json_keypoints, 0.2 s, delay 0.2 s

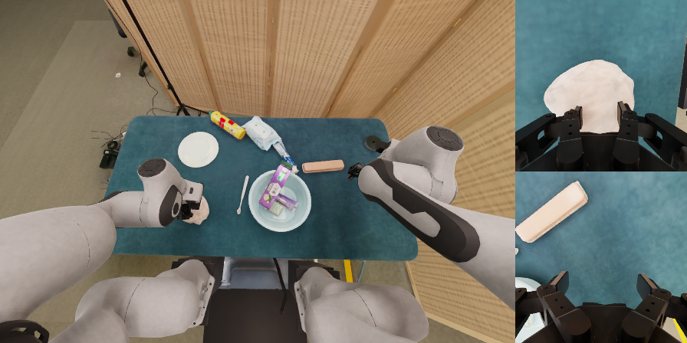R 372 -384 189, 2 0 -100, -46 -89 0, 84. L 264 272 81, -16 -1 -99, -99 0 16, 38. Camera 142 -12 846, 37 3 -93, 5 -100 -1
{"right": {"points": [370.2, -383.4, 308.6, 396.4, -337.4, 188.9, 348.5, -430.3, 188.4]}, "left": {"points": [283.2, 273.2, 199.4, 235.7, 272.2, 85.5, 293.0, 272.3, 76.4]}}

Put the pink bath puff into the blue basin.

{"right": {"points": [378.9, -393.8, 303.0, 401.8, -347.1, 182.8, 354.5, -440.6, 183.2]}, "left": {"points": [288.1, 273.8, 188.5, 240.1, 272.1, 74.8, 297.4, 272.4, 65.5]}}
